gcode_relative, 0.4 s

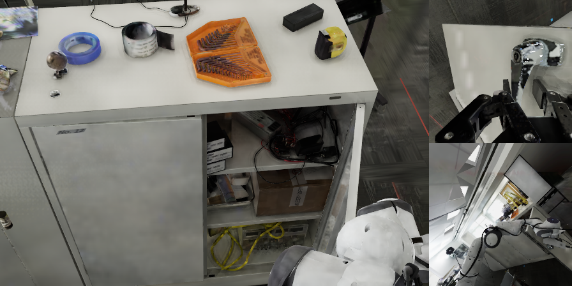R 634 -112 -340, 1 54 -84, -3 84 54, 36. Camera -28 6 855, 63 22 -75, 34 -94 0

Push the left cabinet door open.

G91 G1 X0.4 Y-2.5 Z4.3 A0.0 B0.0 C0.0 S35.6
